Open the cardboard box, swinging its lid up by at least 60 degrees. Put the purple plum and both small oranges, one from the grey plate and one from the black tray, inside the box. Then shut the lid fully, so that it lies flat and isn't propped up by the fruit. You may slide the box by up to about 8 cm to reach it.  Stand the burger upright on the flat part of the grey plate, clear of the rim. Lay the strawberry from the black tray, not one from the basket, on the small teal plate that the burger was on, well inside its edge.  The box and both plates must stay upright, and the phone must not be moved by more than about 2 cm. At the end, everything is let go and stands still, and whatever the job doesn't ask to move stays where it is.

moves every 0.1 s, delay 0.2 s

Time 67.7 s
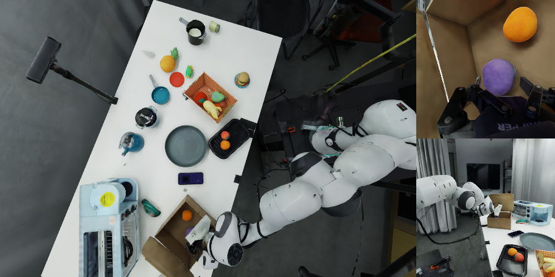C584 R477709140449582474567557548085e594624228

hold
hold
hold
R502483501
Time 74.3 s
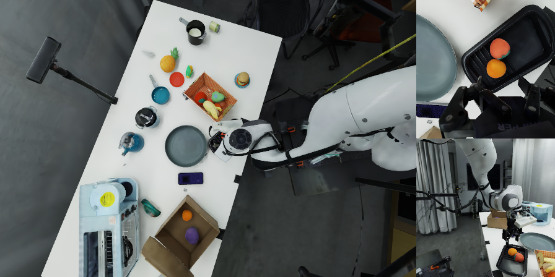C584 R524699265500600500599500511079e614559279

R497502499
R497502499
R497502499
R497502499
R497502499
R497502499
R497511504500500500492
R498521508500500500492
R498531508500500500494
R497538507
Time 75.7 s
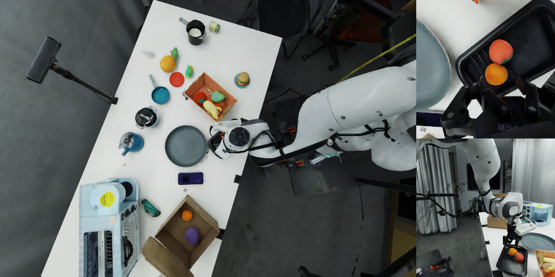C584 R525709266500600498599500511071e609564282

R493509501503502500500
R494505502503502500500
R494503502503502500500
R496503503503501500500
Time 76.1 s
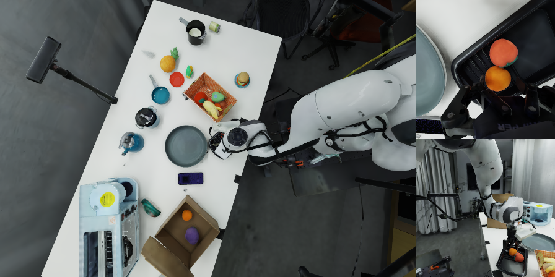C584 R525714266500600497599500512071e606567283

R496504503503501500460
R497504503503501500460
R497504502502501500460
R498503501501501500460
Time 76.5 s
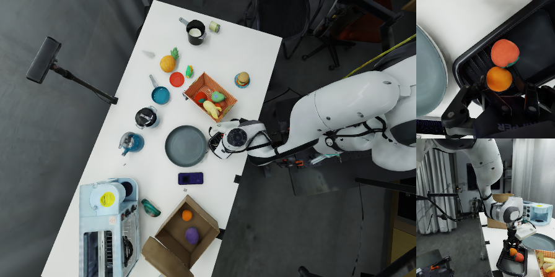C584 R524714266500600498599500512064e606567282

R499493501500501500460
R500483501500500500460
R499463498500500500460
R500445495500500499460
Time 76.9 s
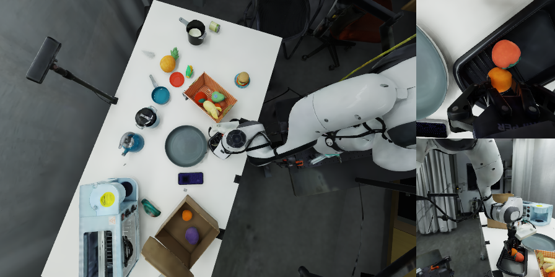C584 R523714266500600500599500511046e606567281

R499431484
R497424475
R502443479
R506465487
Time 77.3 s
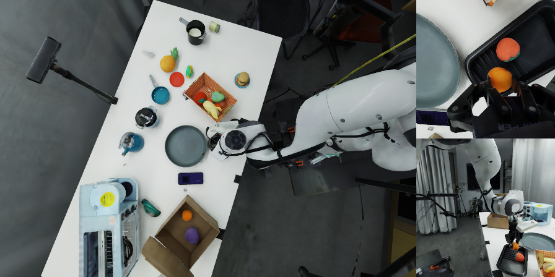C584 R519703264499600500600501510046e609563280

R510485496
R511495500
R511498500498500498490
R511497500
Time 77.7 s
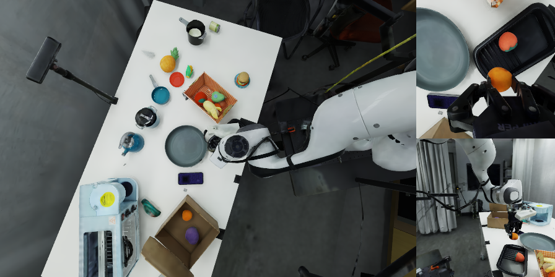C584 R518692260498600501599502510046e614559277

R509497500
R508496500
R506495500
R504495499
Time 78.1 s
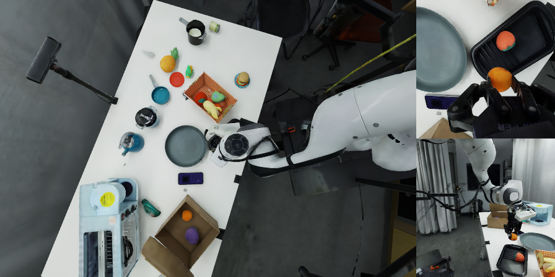C584 R519692260500600500600500509046e614559278

R502496499
R501498500
hold
hold
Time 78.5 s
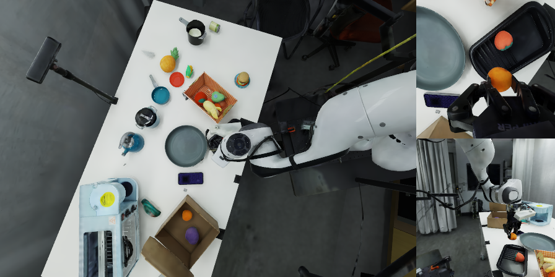C584 R520691259500600500599500510046e616558278

R499501500
R498501500
R498501500
R498501500
R498501500
R498501500
R498501500
R494497486499503500490
R490494473498506501490
R486490460498509501490
R484489453498511501490
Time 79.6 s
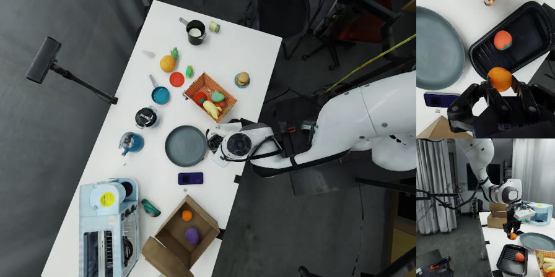C584 R520690259500600499600500510046e616557277

R483489451498512501490
R482490452497512500490
R481492454497513500490
R480493455497513500490
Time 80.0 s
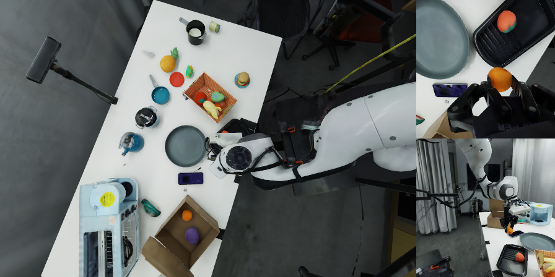C584 R517686246498600497600503501046e615557274

R480494454497513500490
R480495453497513500490
R481495453497513500490
R480496453497513500490
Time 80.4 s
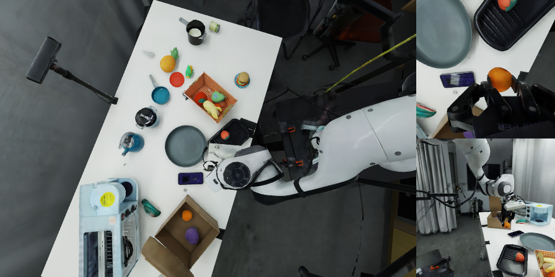C584 R513682232496600494599504490046e614559270

R480497453498513500490
R480498453498513501490
R479499454498513501490
R479500455498513501490
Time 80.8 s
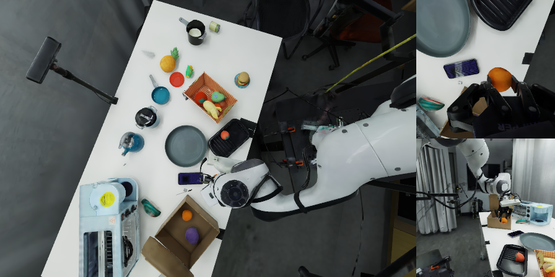C584 R509679218494599491598504479046e611561266

R478501456498513500490
R477502456498513500490
R477504455499513501490
R476505455499513501490
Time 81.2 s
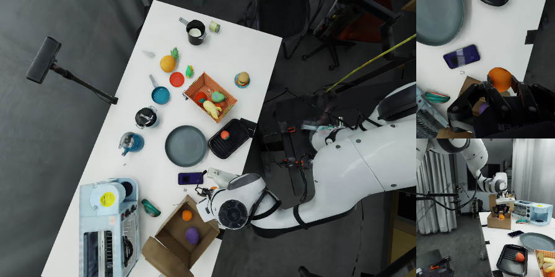C584 R505677204491599488595504469046e608564261

R477506455499513501490
R476507455499513501490
R475508456500513501490
R475509456500513502490
